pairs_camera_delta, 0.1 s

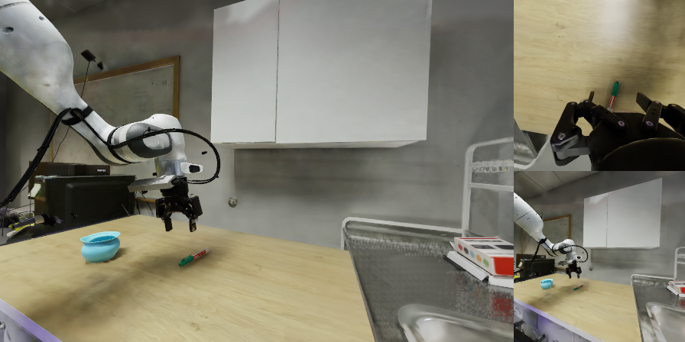R -233 185 555, 12 99 7, -95 9 31, 88. Camera 325, 3 -100 -1

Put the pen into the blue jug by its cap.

position x=+11 y=+16 z=+28 rotation rx=+7.8 ry=+4.7 rz=+0.5
